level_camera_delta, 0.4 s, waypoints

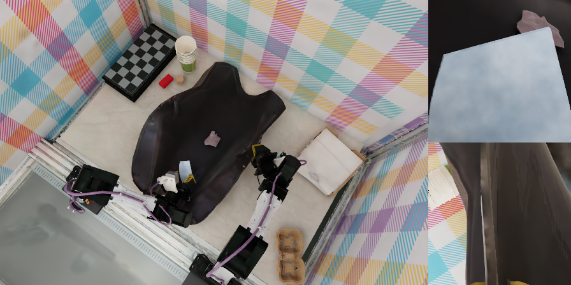R 151 1128 323, -40 41 82, -19 84 -51, 8. L -114 1218 238, 38 32 87, 89 -38 -25, 56. Camera 1293, 0 96 29, 100 0 0

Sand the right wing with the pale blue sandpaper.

R500500500499500501492 L491498504501499504461
